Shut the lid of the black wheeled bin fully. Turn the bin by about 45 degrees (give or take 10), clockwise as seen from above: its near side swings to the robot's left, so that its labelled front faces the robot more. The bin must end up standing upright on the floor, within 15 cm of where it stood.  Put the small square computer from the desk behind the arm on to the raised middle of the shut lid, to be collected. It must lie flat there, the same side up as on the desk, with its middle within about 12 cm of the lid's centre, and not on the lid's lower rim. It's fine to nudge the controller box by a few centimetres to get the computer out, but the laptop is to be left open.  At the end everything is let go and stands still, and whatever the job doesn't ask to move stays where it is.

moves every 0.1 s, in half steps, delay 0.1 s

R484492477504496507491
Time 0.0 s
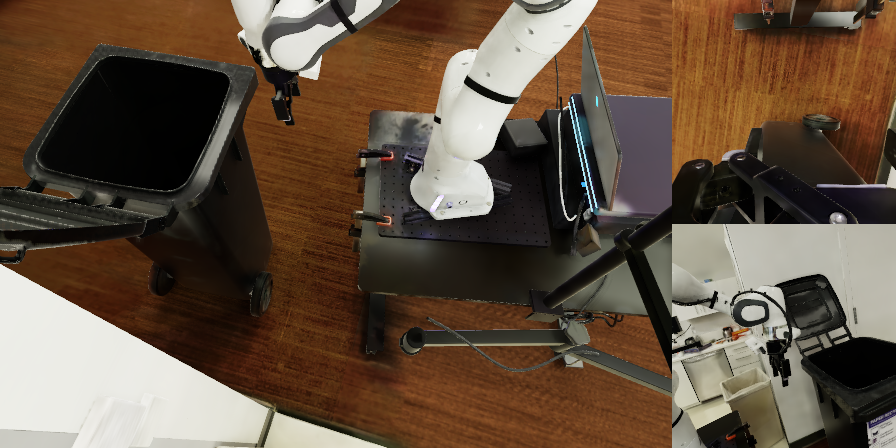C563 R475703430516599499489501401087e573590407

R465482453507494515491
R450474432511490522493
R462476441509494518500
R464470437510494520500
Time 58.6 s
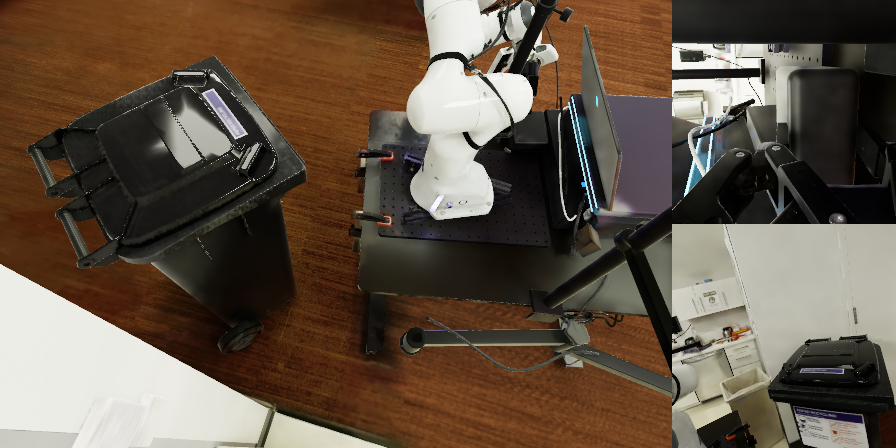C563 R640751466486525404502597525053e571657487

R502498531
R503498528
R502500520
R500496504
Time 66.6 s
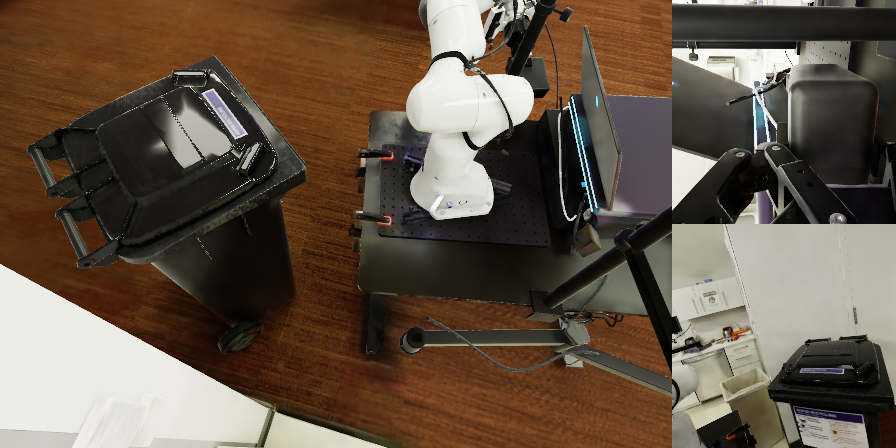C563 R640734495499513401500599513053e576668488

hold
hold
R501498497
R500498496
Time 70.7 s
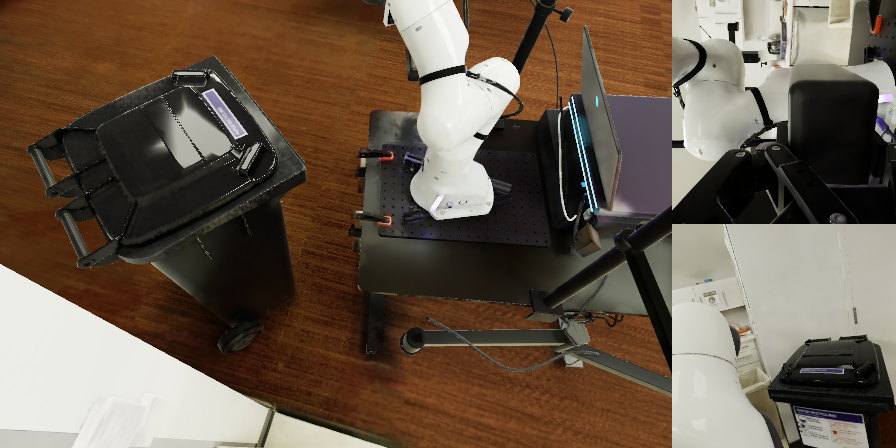C563 R559704481495508400499600509053e532630466

R403474451510512497490
R416476457508510498490e507434446
R415472456510512497490
R411470453509512495490
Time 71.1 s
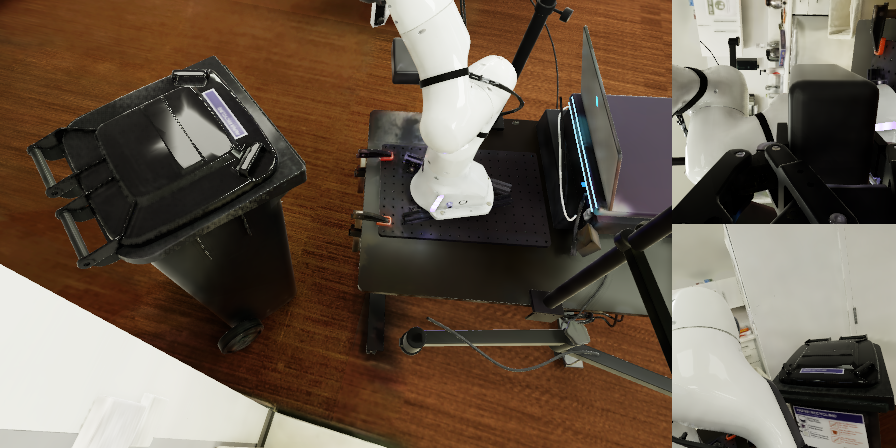C563 R548701476494509401499600510053e529625460

R403470451510514497490
R417474459510512497490
R415474456510512497490
R411474453510514497490
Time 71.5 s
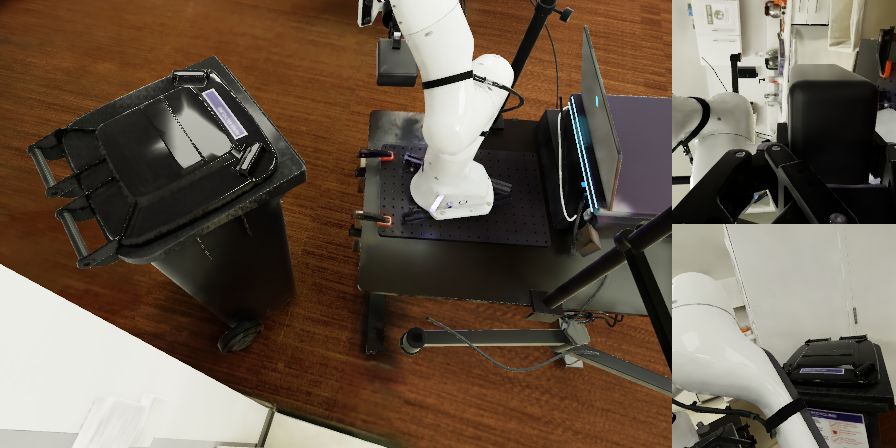C563 R538698471492511401500599511053e528619454

R403472451510516497490
R416474457507514496490
R413472457507514496490
R409472457509516495490
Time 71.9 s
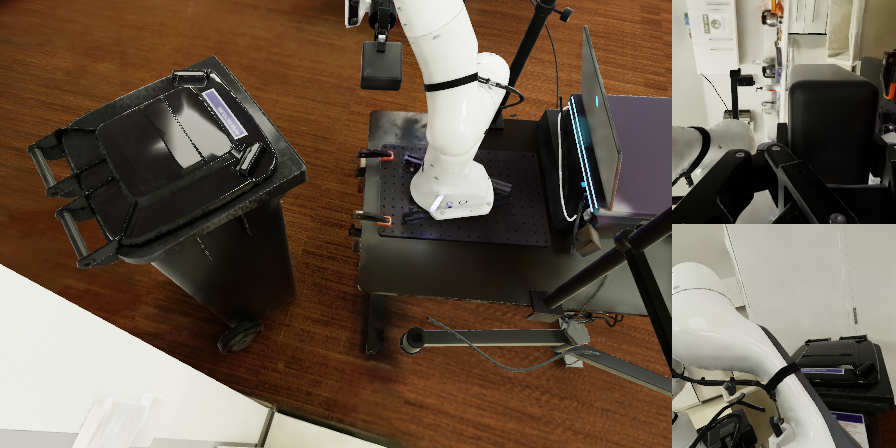C563 R527695465490512401500599512053e528614447

R399470453510518497490
R411472460508516498490
R410470459508516498490
R405468459507518496490
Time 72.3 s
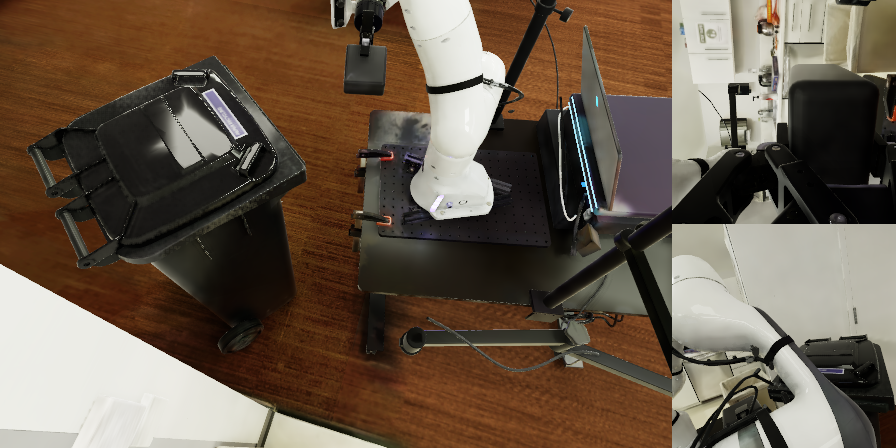C563 R517693459488515402501599515053e529609441

R396468455507520496490
R408470464507520496490
R406468461505520497490
R402466461505522497490
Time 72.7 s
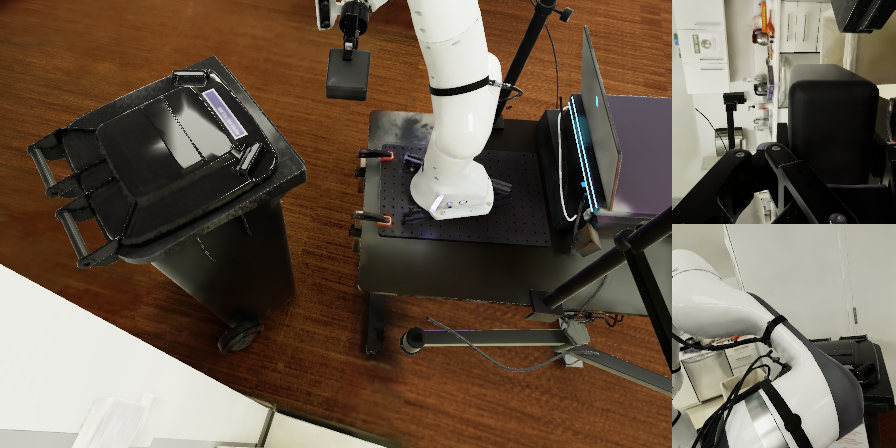C563 R506691454485518403502598518053e531605436

R392464460505524497490
R405466466505524497490
R402464466503524498490
R399464465503526498490
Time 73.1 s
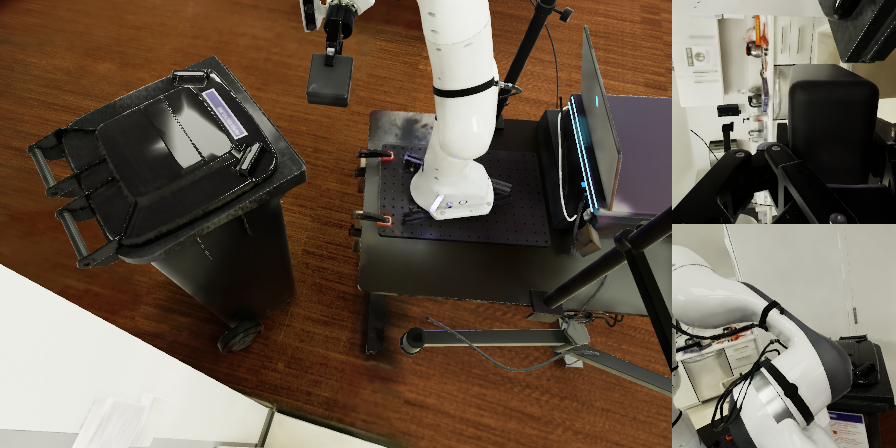C563 R497690449482520404503598520053e534602431

R389462464502528496490
R404462469502526496490
R400460467501526497490
R396460467501528497490
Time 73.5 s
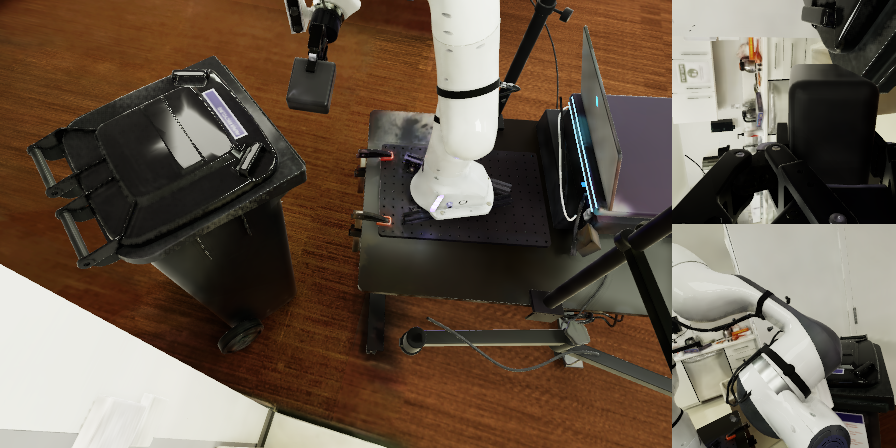C563 R486689443477524405504597523053e537599427

R383460465501530497490
R398460470499526498490
R397458469498528497490
R394458471498530497490
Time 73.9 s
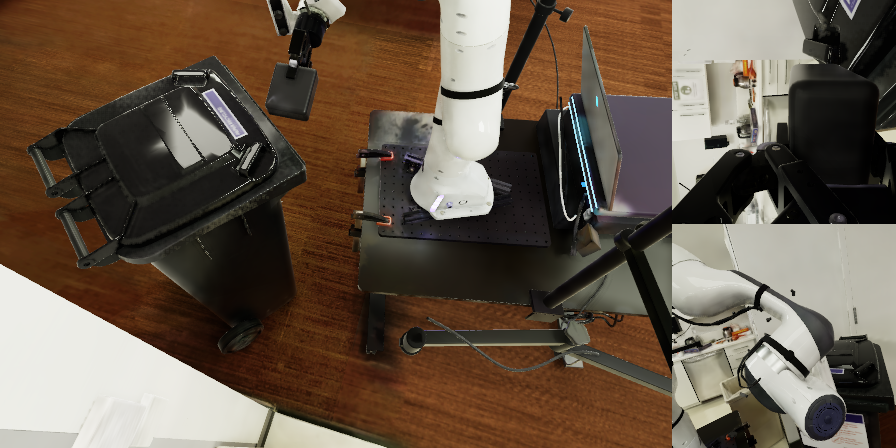C563 R475689438473527408506596526053e541597424

R384458470498532497490
R398456475496528498490
R397456473496530498490
R393458474498532497490
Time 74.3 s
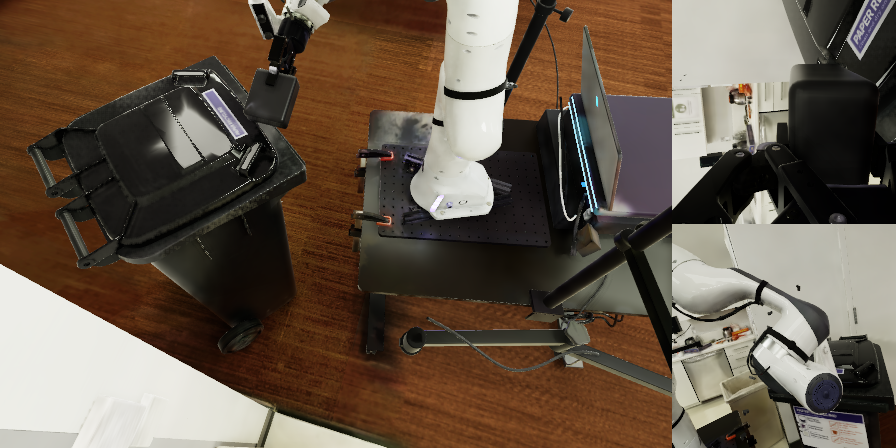C563 R462689432467530410508596528053e543596421

R383458473498534497490
R399456477496530498490
R397454476496530498490
R393456478495534496490
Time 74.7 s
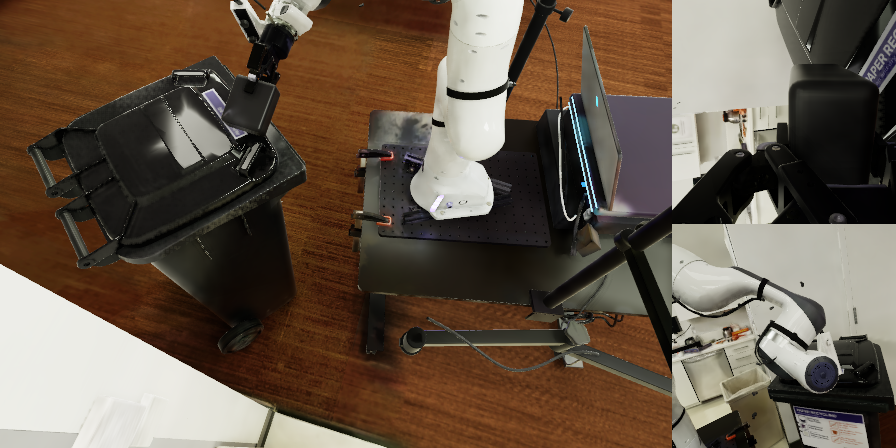C563 R451689427462533414511594531053e543595419

R383456477495536496490
R401456483493532497490
R400454481493532497490
R394454482495534496490
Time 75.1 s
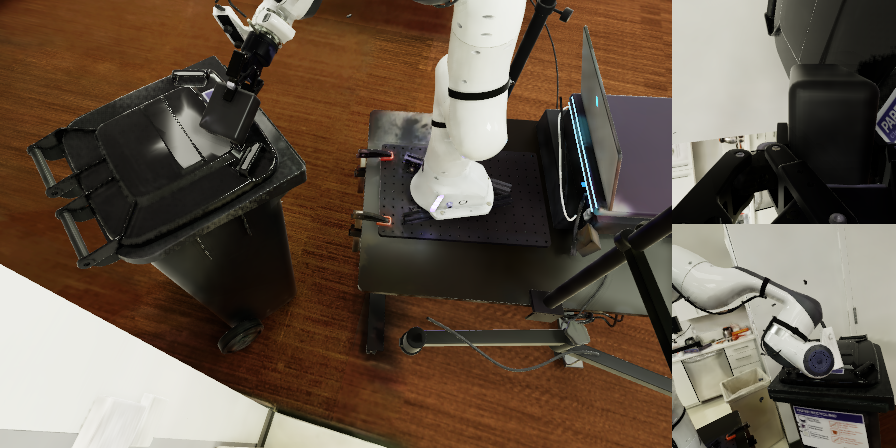C563 R440689423457535417514594532053e543595417

R380454484496536498490
R394452487496532498490
R391452486493532497490
R388454488495532496490
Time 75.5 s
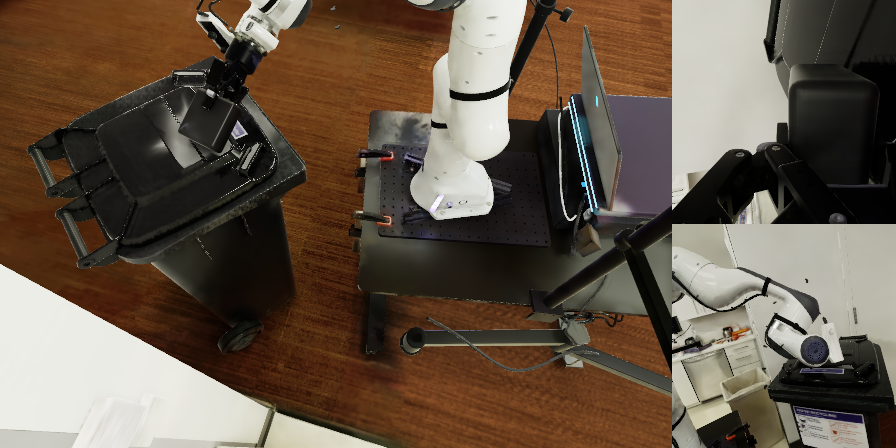C563 R429689417450538422517593534053e542595414

R378456487495534496490
R390460492495532496490
R386464489494532494490
R382468490494532494490
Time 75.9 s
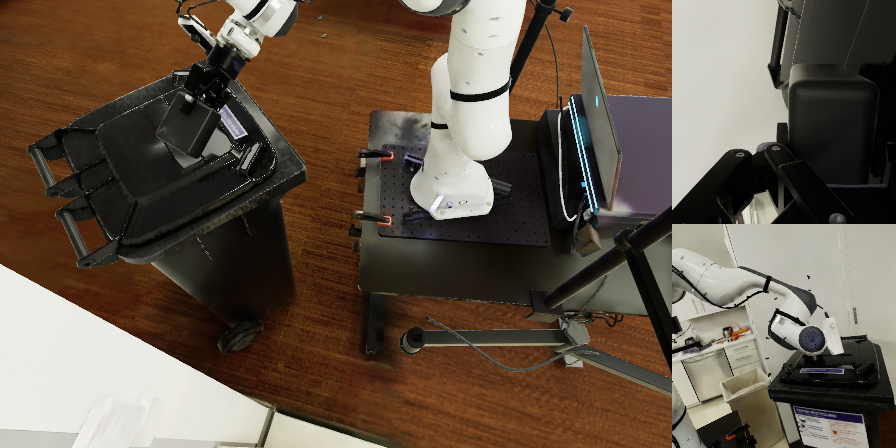C563 R418688412445540426520592534053e540595412

R374470489494534494490
R385470492492532495490
R392470495492530495490
R401470499492530495490
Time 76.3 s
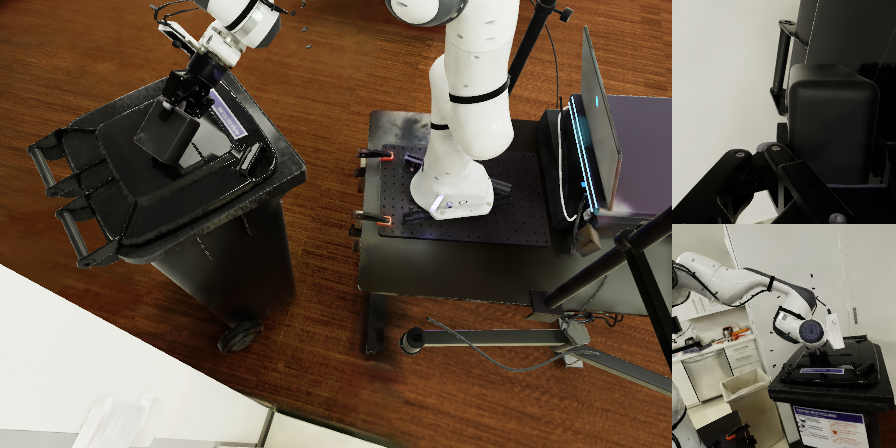C563 R407688407441542431524591534053e536597409

R409468504493530497490
R414466505492528498490
R424464506492526498490
R431464509492524498490
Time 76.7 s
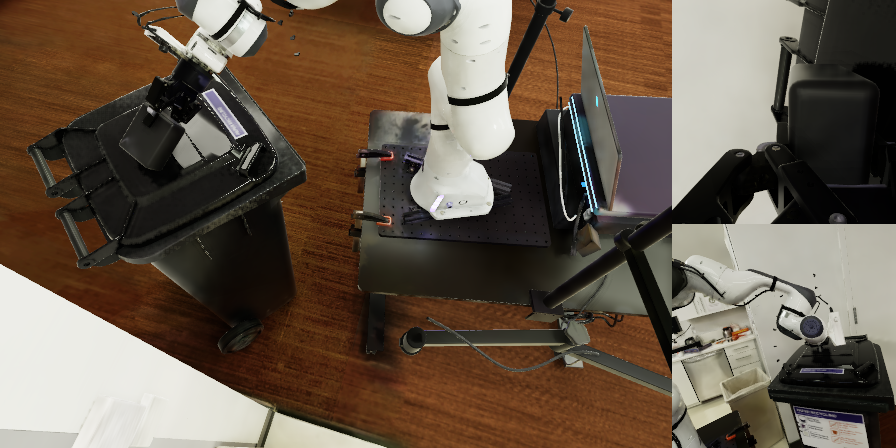C563 R400689405439544434527590535053e532598407

R436464510490524499490
R438464509490524499490
R439464511490524499490
R440466508490524499490
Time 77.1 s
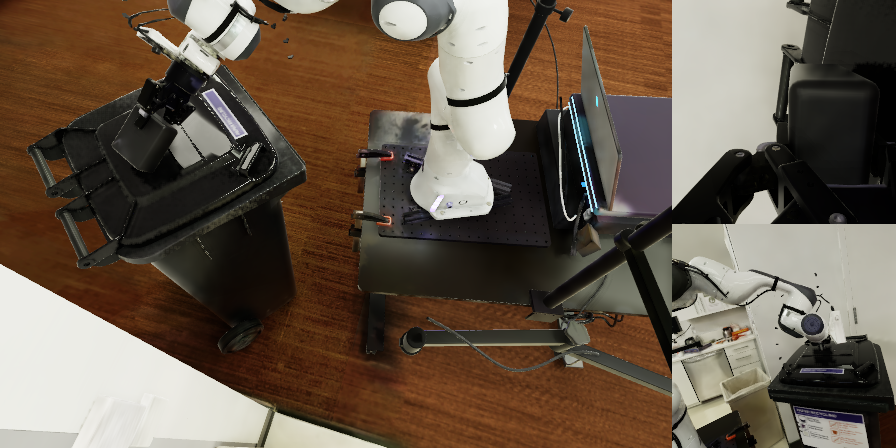C563 R396689404438545436528589535053e530600405

R443466511490524499490
R449466512490524499490
R454466514490522499490
R458464516488522500490
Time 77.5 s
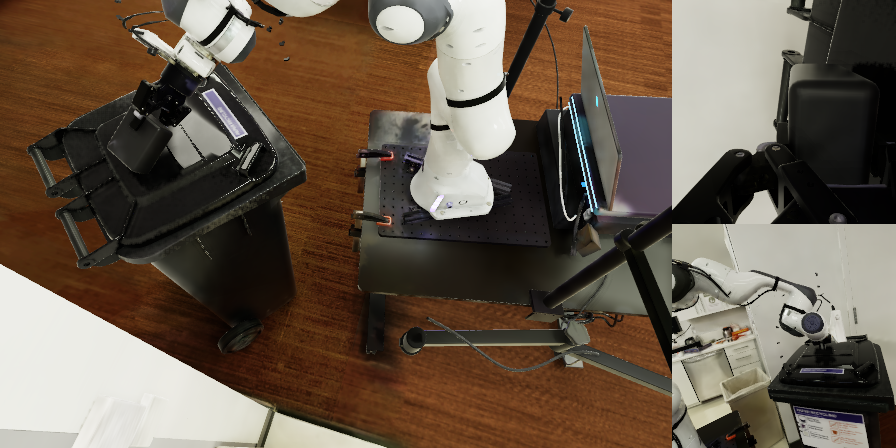C563 R393689403437545437529589535053e529600404

R461462517488520500490
R461462517488520500490
R466468513491518501490
R477478509493512500490
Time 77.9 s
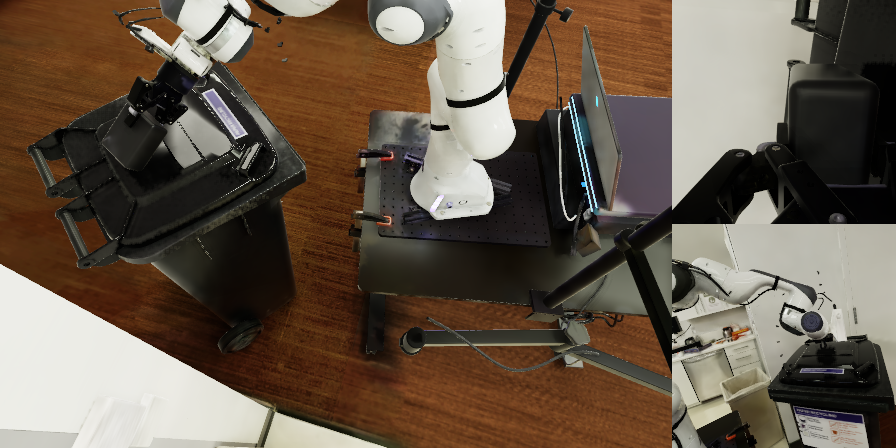C563 R390686404434544439531590531053e529600404

R489490504496506500490
hold
R501504502
R504504502
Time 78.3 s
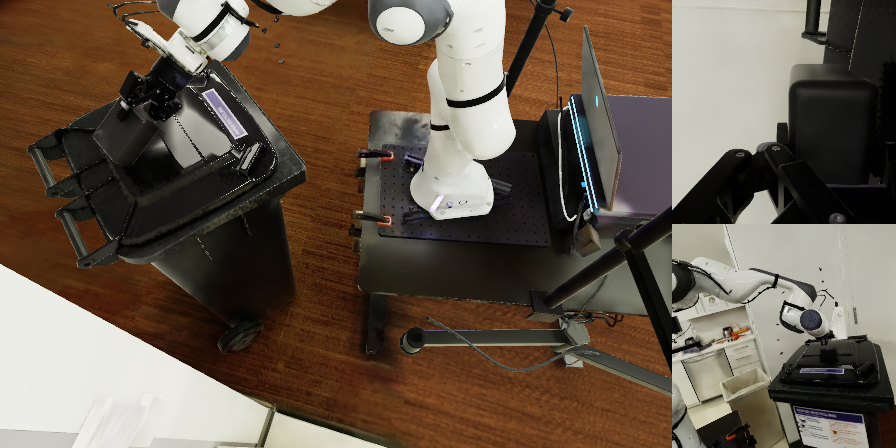C563 R388684405431542441532591527053e528600404

R504504502
hold
hold
hold
